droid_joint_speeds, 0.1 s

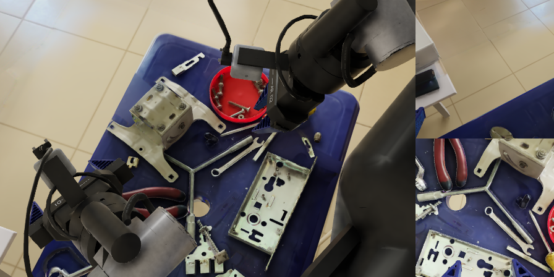R joints -24 -27 39 -142 -26 105 -58, 269 -42 225, 36 32 -88, 56 -83 -7, 41. L joints 4 9 1 -119 14 53 96, 440 224 179, 81 -12 -58, -15 -99 0, 103. Camera 64 322 1000, 28 -33 -90, -76 -64 0

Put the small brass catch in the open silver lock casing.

[0.00, 0.00, 0.00, 0.00, 0.00, 0.00, 0.00, 0.61, 0.00, 0.00, 0.00, 0.00, 0.00, 0.00, 0.00, 0.04]
